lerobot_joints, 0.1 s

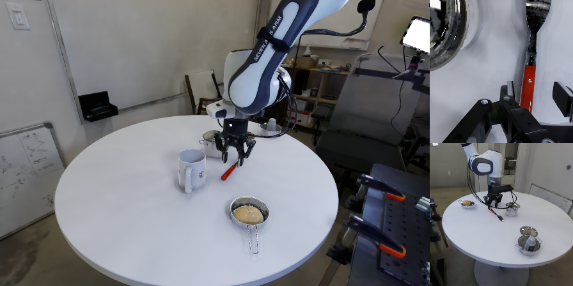R joints 5 35 -3 -122 4 157 -101, 560 13 39, -1 0 -100, -99 -17 0, 48. Camera 246 530 424, 53 -71 -47, -79 -62 4
{"j1.pos": 4.5, "j2.pos": 34.9, "j3.pos": -3.3, "j4.pos": -122.1, "j5.pos": 4.0, "j6.pos": 156.5, "j7.pos": -101.2, "grip.pos": 55}

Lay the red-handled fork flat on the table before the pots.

{"j1.pos": 5.1, "j2.pos": 36.3, "j3.pos": -3.4, "j4.pos": -121.4, "j5.pos": 3.9, "j6.pos": 157.3, "j7.pos": -100.3, "grip.pos": 55}
